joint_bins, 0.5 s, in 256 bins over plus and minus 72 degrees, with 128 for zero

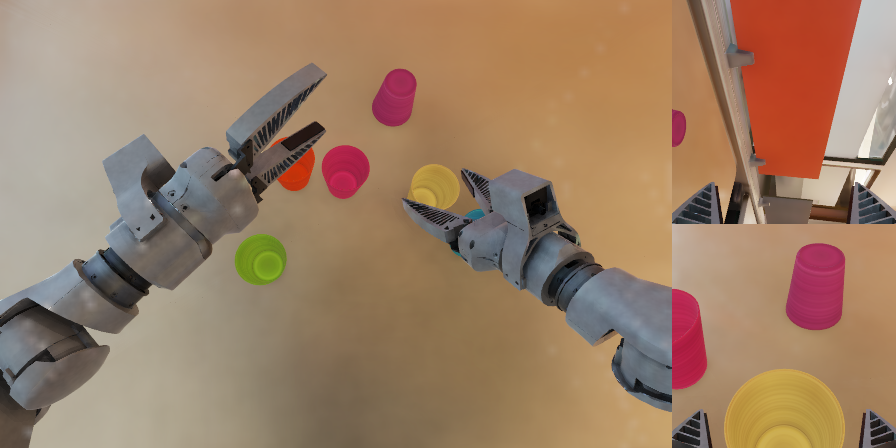R joints -56 -57 -28 -130 63 -39 -29, 473 -126 81, 64 29 -71, 42 -91 0, 97. L joints 68 20 -7 -108 -118 45 10, 516 65 258, 70 -71 -7, 10 0 99, 85. Camera 298 61 626, 23 -5 -97, -4 -100 4

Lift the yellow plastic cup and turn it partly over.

129 129 127 130 127 128 130 174 128 128 128 128 128 128 128 180
